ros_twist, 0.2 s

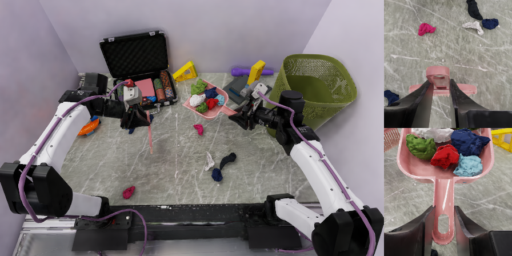R 301 -160 249, 55 79 -27, 83 -56 3, 26. L 287 143 235, 13 -90 -43, -99 -16 3, 22. Camera -124 7 858, 52 -3 -86, -2 -100 2

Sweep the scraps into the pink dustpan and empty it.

right_twist: {linear: {x: 0.017, y: -0.089, z: 0.086}, angular: {x: 0.01, y: -0.01, z: -0.30}}
right_gripper: {position: 0.000}
left_twist: {linear: {x: -0.004, y: -0.100, z: 0.002}, angular: {x: 0.02, y: 0.00, z: 0.10}}
left_gripper: {position: 0.000}
